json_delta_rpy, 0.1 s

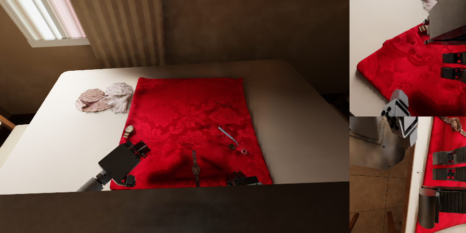R 175 -223 43, 11 17 -98, -92 40 -3, 43, tips -60 -65 137, -69 -115 136, -46 -134 135, -6 -90 63. L 295 173 93, 3 7 -100, 97 -24 1, 85, tips -58 67 139, -76 160 130, -56 189 129, -11 105 32. Base. Camera 55 3 717, 62 -1 -78, -3 -100 -2

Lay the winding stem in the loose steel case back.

{"right": {"position": {"x": 0.1, "y": -3.2, "z": -0.3}, "rotation": {"roll": -0.5, "pitch": -2.2, "yaw": 2.2}, "grip": 0.37}, "left": {"grip": 0.67}}
